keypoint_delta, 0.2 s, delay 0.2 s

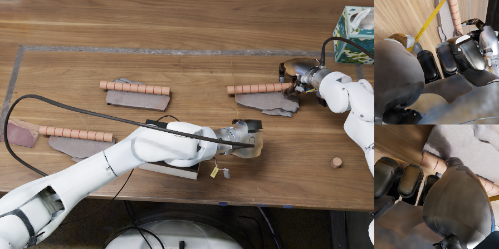R 274 1079 657, -21 98 1, -5 0 -100, 19, tips -18 -152 238, -19 -179 240, -3 -143 149, 20 -139 146, 38 -145 136. L 141 1048 469, -2 87 49, 97 -10 21, 0, tips -15 155 233, -17 162 232, -4 148 149, 15 150 144, 34 154 132. Camera 1114, 0 90 44, 100 0 0

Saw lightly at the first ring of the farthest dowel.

R500502499501500490502500509t500500500 L502481486500501500499501500t500500500m500500500
